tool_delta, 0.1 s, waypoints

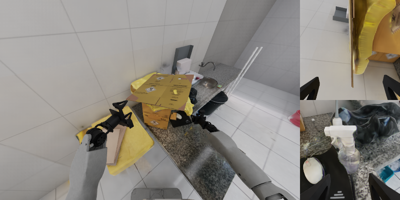R 426 707 519, -14 35 93, 99 0 15, 53. L -130 402 347, 50 8 86, 13 98 -17, 89. Base. Camera 830, 0 70 72, 100 0 0

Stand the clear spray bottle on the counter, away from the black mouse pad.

R496501508501500502502 L500500500500500499501 B500500500
